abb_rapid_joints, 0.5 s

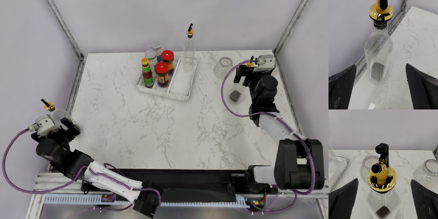R joints 0 76 38 36 0 0, 430 -302 237, 100 0 -2, 0 -100 0, 77. L joints 68 17 23 -15 38 2, 175 455 217, 87 48 -12, 49 -87 7, 75. Camera -174 0 949, 49 6 -87, 2 -100 -5
T_ROB_R: MoveAbsJ [-0.4,75.8,38.4,36.3,0.4,-0.2], vmax, fine, tool0;
T_ROB_R: g_MoveTo 77.4;
T_ROB_L: MoveAbsJ [67.7,16.8,22.8,-15.1,38.1,1.7], vmax, fine, tool0;
T_ROB_L: g_MoveTo 74.7;

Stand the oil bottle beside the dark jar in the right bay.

T_ROB_R: g_MoveTo 76.4;
T_ROB_L: MoveAbsJ [66.1,18.9,21.1,-2.1,37.3,0.3], vmax, fine, tool0;
T_ROB_L: g_MoveTo 75.7;
